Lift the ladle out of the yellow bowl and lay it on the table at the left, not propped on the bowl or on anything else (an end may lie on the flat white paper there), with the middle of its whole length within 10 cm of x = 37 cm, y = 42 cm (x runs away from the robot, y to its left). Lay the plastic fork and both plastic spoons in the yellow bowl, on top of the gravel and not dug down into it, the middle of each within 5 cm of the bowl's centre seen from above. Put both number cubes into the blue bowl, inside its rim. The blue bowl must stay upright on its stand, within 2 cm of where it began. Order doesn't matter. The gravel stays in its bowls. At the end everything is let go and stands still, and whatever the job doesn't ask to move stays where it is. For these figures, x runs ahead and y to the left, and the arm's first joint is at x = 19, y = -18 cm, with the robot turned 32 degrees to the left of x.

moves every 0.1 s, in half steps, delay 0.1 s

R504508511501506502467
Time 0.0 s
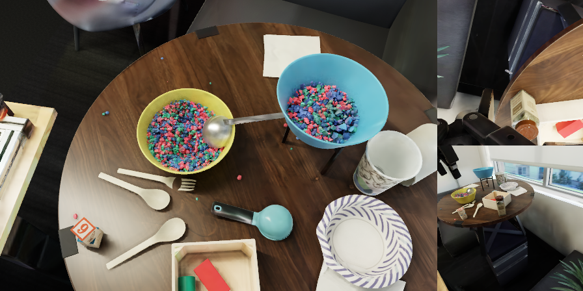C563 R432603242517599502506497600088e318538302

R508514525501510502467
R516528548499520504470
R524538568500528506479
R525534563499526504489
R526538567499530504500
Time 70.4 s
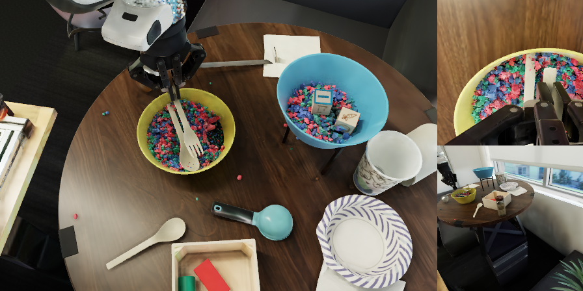C563 R480644344505599487593500537008e378531306

R497490497
R495494497
R495496497
R495498497
R495502497
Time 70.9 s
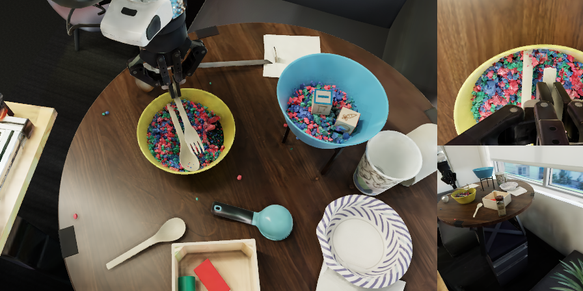C563 R481642344506599486593499537008e377531306

R497504497
R497504497
R497504497
hold
hold
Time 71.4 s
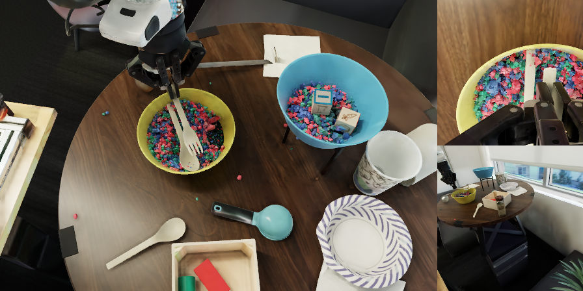C563 R480643344506599486593500537008e376531306

hold
hold
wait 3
R505518503
R509534501
R509548501
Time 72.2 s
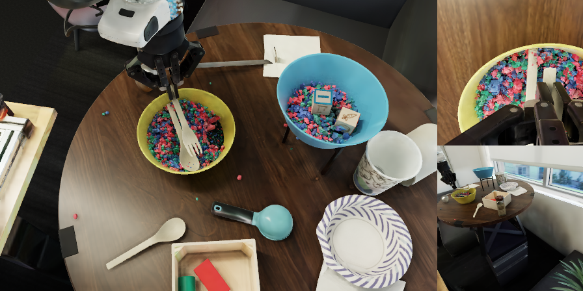C563 R480643344506599486593500537008e376531306

R513558502
R514558504
R515554506
R515538506
R513524506
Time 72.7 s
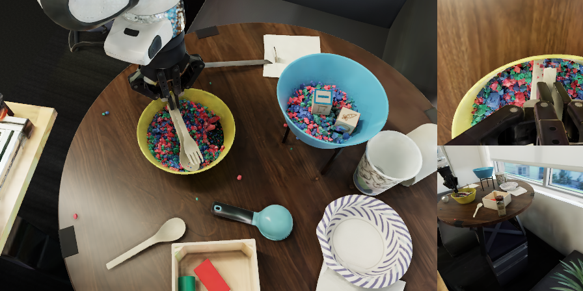C563 R480650343505599487592500539008e380532306

R513514506501506497514
R513510506499506498512
R513510506499506498511
R511510507499506498500
R511508507
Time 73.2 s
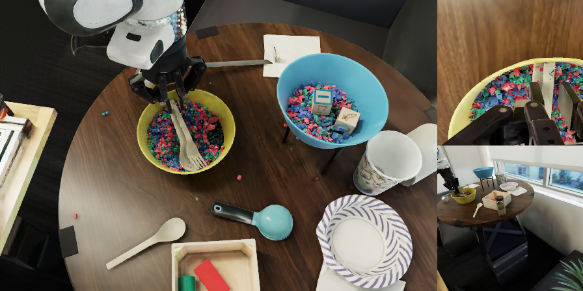C563 R480652343505599487592500538020e381532306

R511506507
R508502506
R508500504
R505498503
hold
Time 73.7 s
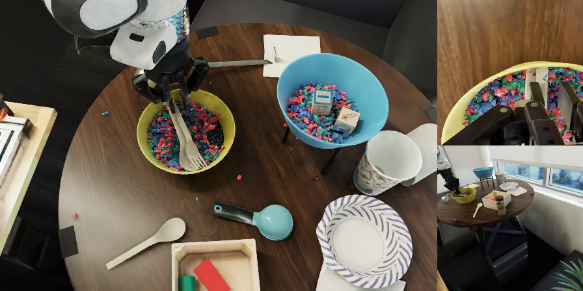C563 R481653344506599487593500536020e383533306

hold
R497480499
R497462497
R492436482501486502500
R482416464501474504500
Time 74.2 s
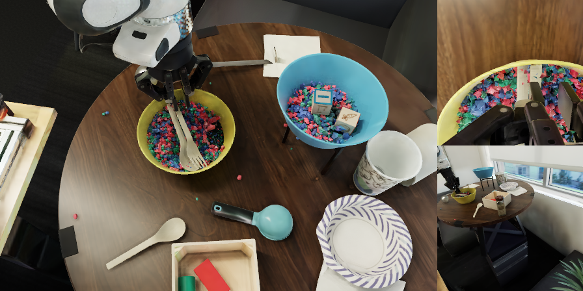C563 R483651344507599487593498537020e382533306

R471424444502460506511
R466438429502452506511
R459464419502448506508
R454484416502446508500
R452496419504444507500
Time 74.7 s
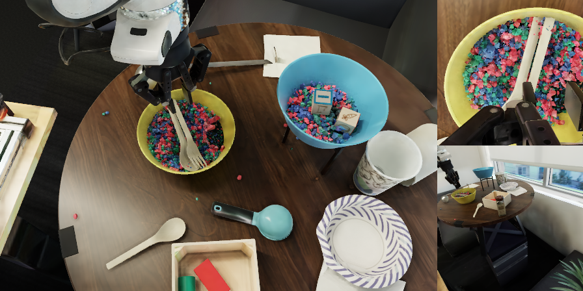C563 R483641336509599489582499558031e374530305

R458498423506444504500
R461500426507442502500
R463498426507442502500
R464498428507442502500
R464496428507442502500
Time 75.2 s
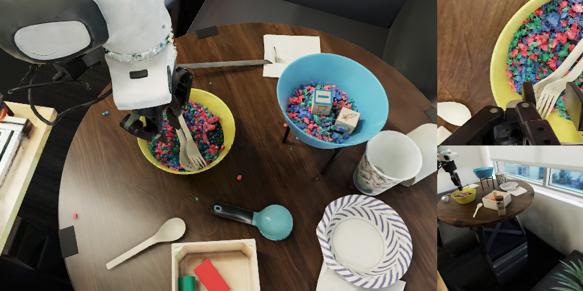C563 R479642323507600493558502581031e368529303

R466498429507444502500
R467498431506444500500
R467498431504444501500
R467498433504442501500
R466498433504442501500
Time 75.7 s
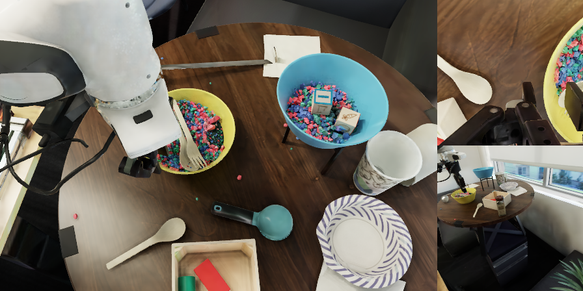C563 R476642311505600496531502595031e364528302

R466498435507442502500
R466498435507444502500
R466496435505444503500
R464496436505442503500
R462496437505442503500
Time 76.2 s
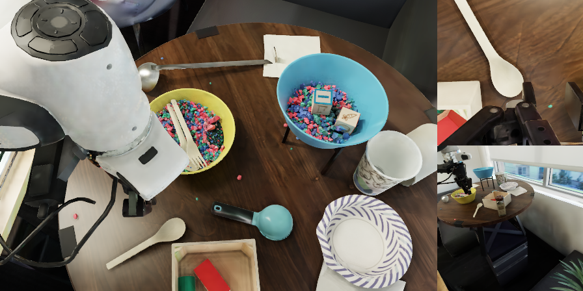C563 R474643296504600499494502600031e363528299

R462500437504442505500
R462502441504446505500
R465502457504458505500
R469510468503468503500
R472518478501474504500
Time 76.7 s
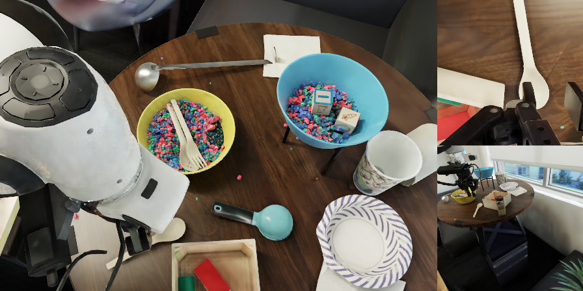C563 R471644285502600500465501594031e362528297

R473522482501478504500
R477522482501482502500
R483522480500484500500
R487520481500484500500
R489520480501484497500
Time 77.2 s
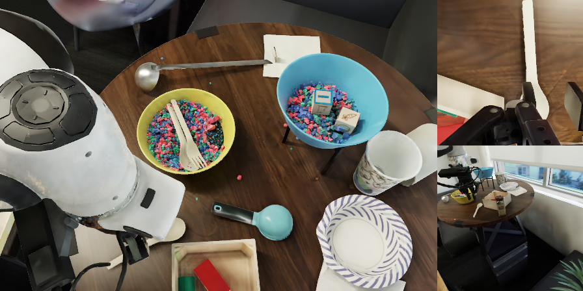C563 R468647283499600500456499590031e363528297

R489520480501486497500
R490518482501488497500
R491512486501490497500
R492508490501492497500
R495504491501494496500
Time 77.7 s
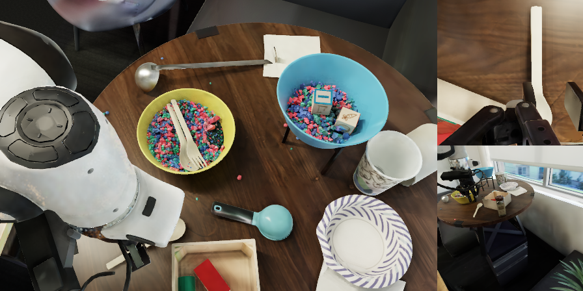C563 R468649281499600501452499588031e365528296

R495502491501494496500
R493502492501494496500
R492502494
R492500496
R494496502
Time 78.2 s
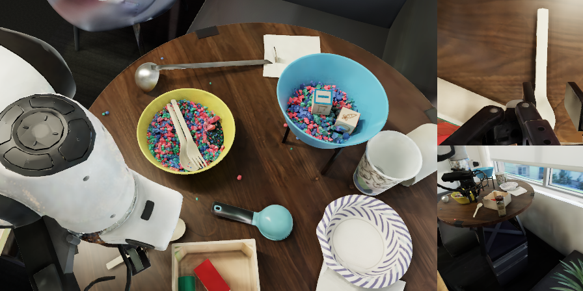C563 R468650280500600500450499587031e365528296

R495494504
R497492505
R497494505
R499498504
R499500504
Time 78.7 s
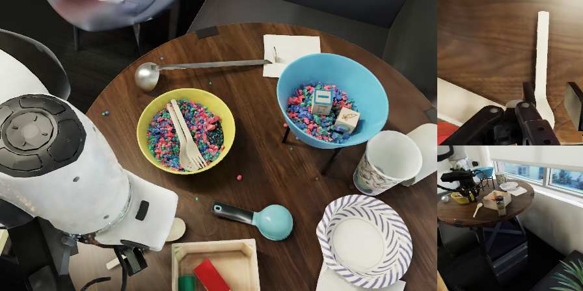C563 R467650280501600500449500586031e363528296

R501502504
R501502504
R501502504
hold
hold
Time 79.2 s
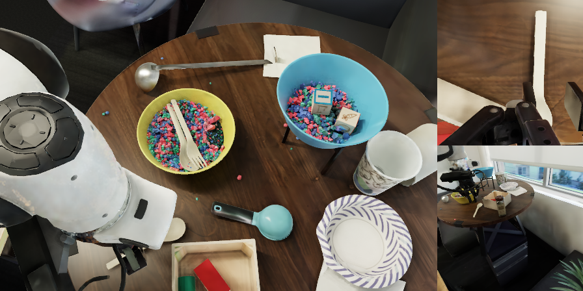C563 R467650280501600501450500586031e363528296

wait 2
R504520499
R504536501
R507556502
R509572503
R511570503
R511564503
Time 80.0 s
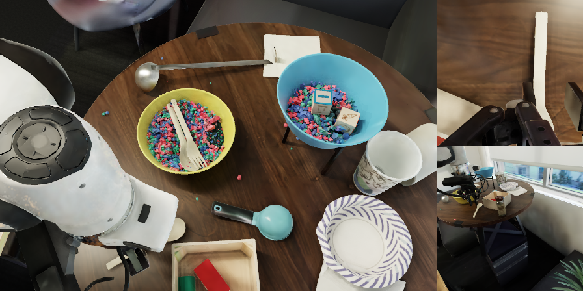C563 R467656281501600501450499586031e366529296

R511550501
R511540501
R509528501
R507522502
R507516502
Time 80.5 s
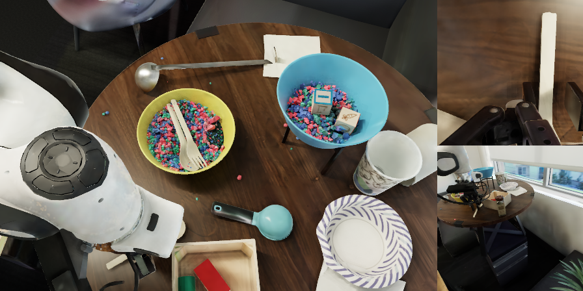C563 R467664281500600501450499586031e373530295

R507514502
R507512502
R505510503
R505508503500500500469
R504506501500500500469
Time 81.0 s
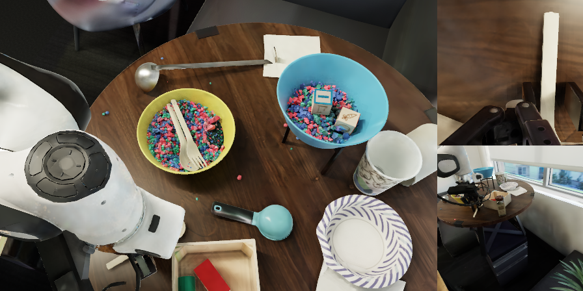C563 R467666281500600501450499586029e374530295

R504506501500500500473
R504506501500500500482
R506504500500500500490
R504504501500500500490
R504504501500500500490
R504504501
R504504501
R503504501
R503504501
